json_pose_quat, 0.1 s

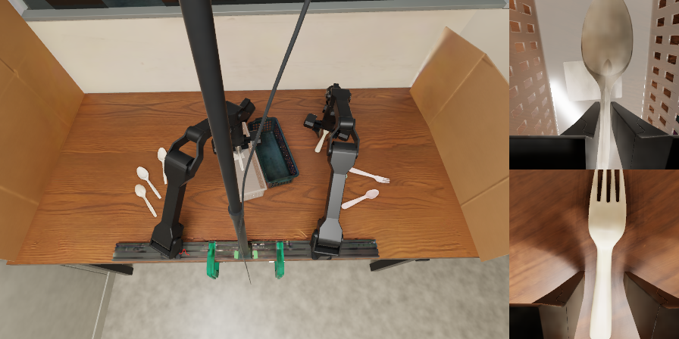R 476 -324 15, 1 -1 -100, -44 -90 1, 33. L 380 40 48, 1 -1 -100, 23 -97 1, 7. Camera -171 -39 915, 48 1 -88, 1 -100 -1
{"right": {"position": [0.476, -0.324, 0.015], "rotation": [0.004, 0.974, -0.225, 0.004], "gripper": 0.033}, "left": {"position": [0.380, 0.040, 0.048], "rotation": [0.007, 0.993, 0.116, 0.006], "gripper": 0.007}}

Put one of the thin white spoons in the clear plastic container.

{"right": {"position": [0.476, -0.324, 0.012], "rotation": [0.004, 0.974, -0.226, 0.005], "gripper": 0.032}, "left": {"position": [0.380, 0.040, 0.044], "rotation": [0.006, 0.994, 0.114, 0.004], "gripper": 0.000}}
